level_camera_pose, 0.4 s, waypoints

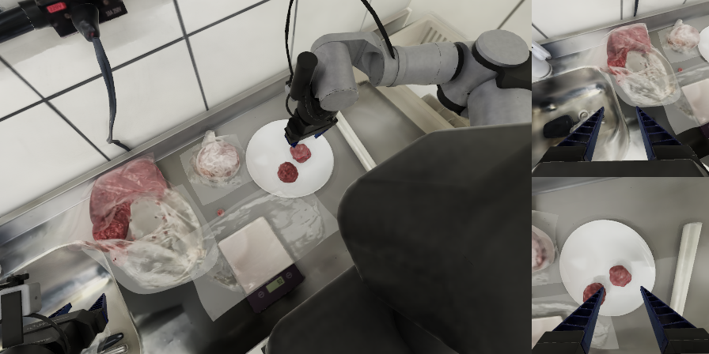R 108 660 419, -8 98 18, 90 0 44, 68. L -334 585 16, -15 78 61, 96 -2 26, 61. Camera 750, 0 91 42, 100 0 0
R527665355492598518590500544068 L417646254485578561596498526061

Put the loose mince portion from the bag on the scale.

R526656355491598518589500545068 L411661277492596526595500530060
